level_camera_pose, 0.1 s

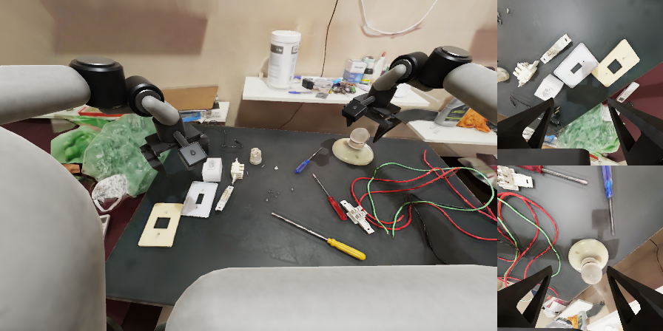R 340 349 490, 0 100 0, -50 0 87, 89. L -164 353 349, 0 100 -1, -76 -1 -65, 89. Base. Camera 487, 0 71 70, 100 0 0
R585587373500600500450500587089 L459588337500600499424499435089 B500500500

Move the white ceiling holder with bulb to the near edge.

R590588379500600498459502591084
